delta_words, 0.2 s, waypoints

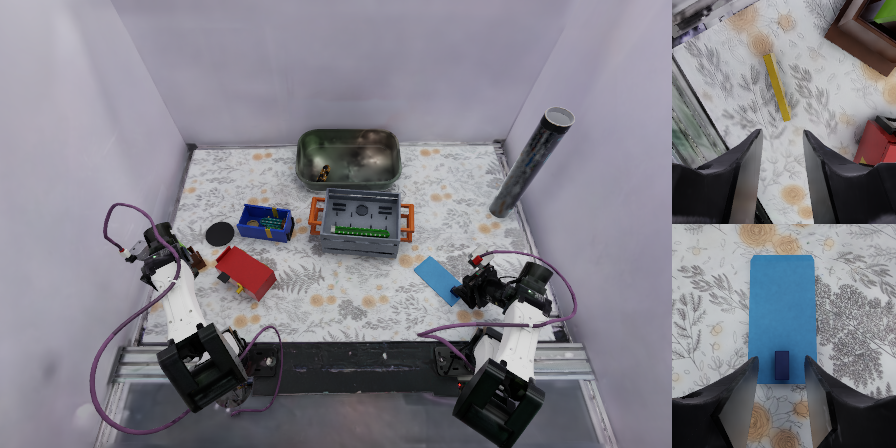R 323 906 380, -53 54 65, 78 0 63, 40. L -416 870 357, -49 86 16, 40 6 92, 34. Camera 975, -1 84 54, 100 1 0

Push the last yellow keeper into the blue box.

R left 1 tipaway 1 open 1 L left 22 down 14 away 2 tipaway 3 ccw 12 tipleft 1 open 1
